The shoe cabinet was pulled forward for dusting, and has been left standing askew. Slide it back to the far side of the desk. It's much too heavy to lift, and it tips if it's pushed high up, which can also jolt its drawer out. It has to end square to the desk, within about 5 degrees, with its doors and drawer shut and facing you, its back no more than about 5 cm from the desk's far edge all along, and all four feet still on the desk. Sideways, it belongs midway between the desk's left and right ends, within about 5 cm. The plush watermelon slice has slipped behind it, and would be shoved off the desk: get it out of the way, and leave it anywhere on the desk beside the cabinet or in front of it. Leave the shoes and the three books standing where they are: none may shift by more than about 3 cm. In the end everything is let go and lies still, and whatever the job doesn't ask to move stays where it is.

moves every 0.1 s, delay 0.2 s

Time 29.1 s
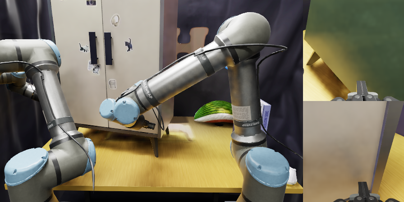C516 R504600486551550570581500441000 L378594555588543521543448426001

L516490535471476490500
L518490537473477488500
L520489539474477487500
L520489538477478486500
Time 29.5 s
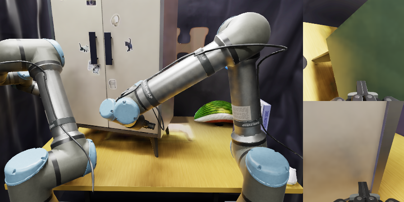C516 R504600486551550570581500441000 L383592566586541531551424461001

L518491535478479487500
L516491531481482488500
L515492528482484490500
L512494521487488492500
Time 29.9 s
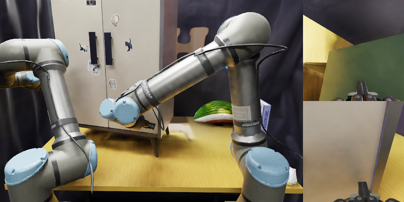C516 R504600486551550570581500441000 L389588579582538542543410498001

L509497516490491494500
L505500508495496497500
L503500504498499498500
hold
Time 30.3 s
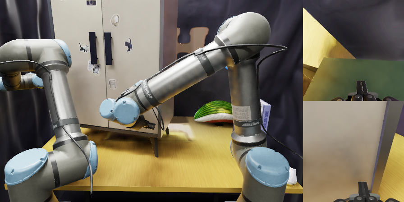C516 R504600486551550570581500441000 L392586587579538548533407518001

hold
hold
hold
L507499512500501500500
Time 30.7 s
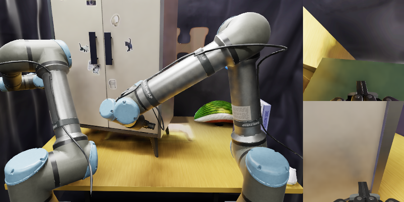C516 R504600486551550570581500441000 L393586587579537548532407519001

L514497523499503501500
L518496527499504501500
L516496522500504500500
L515497518500503499500
L500500500500500500500
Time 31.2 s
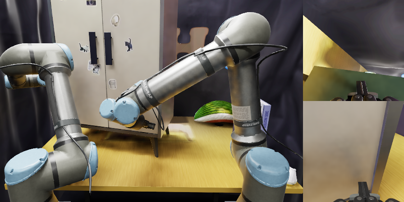C516 R504600486551550570581500441000 L397585595581538545533408519000

L500500500
L495503490
L494504485
L496499496
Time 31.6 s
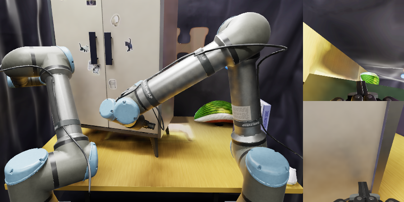C516 R504600486551550570581500441000 L397585596581538545533407518000

L497500496
hold
hold
L497496490500499500500
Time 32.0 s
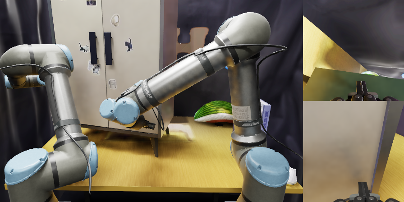C516 R504600486551550570581500441000 L396586594581538545533408519000

L495493480500498499500
L495494482
L498496492
L508494512501502500500
L517489524500504500500
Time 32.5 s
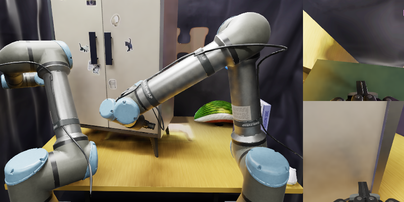C516 R504600486551550570581500441000 L395584589580537546532407520000

L525485534500506500500
L528486533499506500500
L523492521500504500500
L500500500500500500500
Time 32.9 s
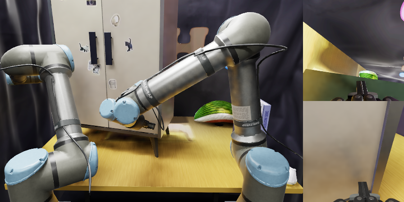C516 R504600486551550570581500441000 L397581596582538544533407518000

L500500500500500500500
L491504488
L492505488
L496499497
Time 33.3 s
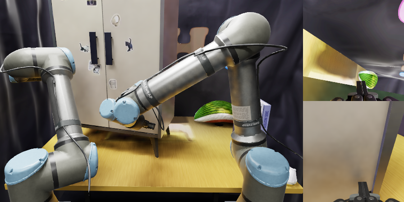C516 R504600486551550570581500441000 L398580598582538543534408518001

hold
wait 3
L498504486500498500500
L495508471500496499500
L495507474500496499500
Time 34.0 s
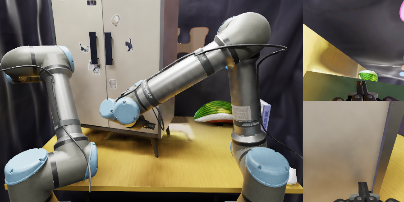C516 R504600486551550570581500441000 L397581596582538543534407518001

L497502489
L510495513500503500500
L521491525500506500500
L531487535500508500500
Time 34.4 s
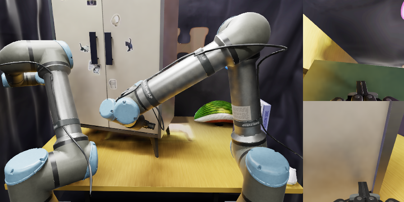C516 R504600486551550570581500441000 L396582590581537546532407519001

L535488533500508500500
L500500500500500500500
L500500500500500500500
L499505496
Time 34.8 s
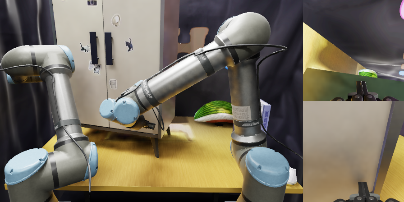C516 R504600486551550570581500441000 L399579597582538543534407516001

L498502499
hold
hold
L498505490500499500500
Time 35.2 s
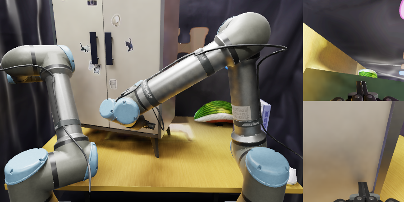C516 R504600486551550570581500441000 L399580596582538543533407517001

L496509481500497500500
L498507486
L503500499500500500500
L507496509
L508497509500503499500
